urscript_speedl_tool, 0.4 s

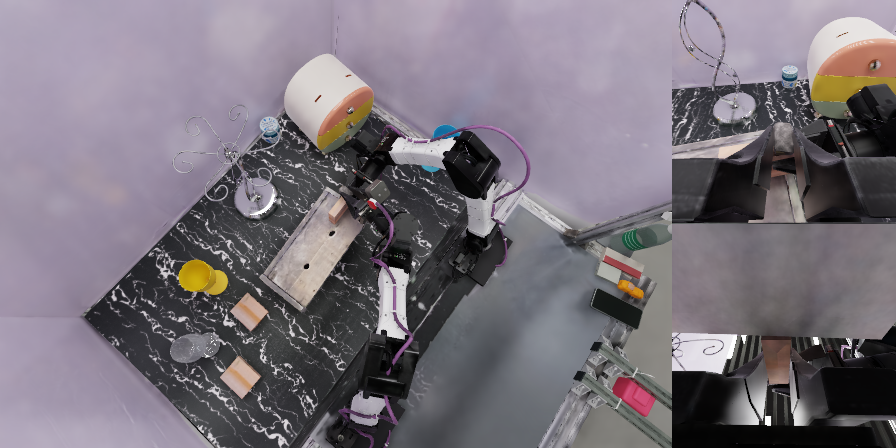R 41 869 326, -59 6 -80, 80 0 -60, 21. L 42 818 327, -69 -2 72, 72 -2 69, 22. Camera 1056, 1 96 28, 100 -1 0

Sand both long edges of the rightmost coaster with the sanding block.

speedl(in_tool([0.000, 0.000, 0.000, 0.00, 0.00, 0.00]), a=5) # right
rq_move(255) # right
speedl(in_tool([-0.058, 0.016, -0.004, -0.12, -0.12, 0.15]), a=5) # left
rq_move(255) # left
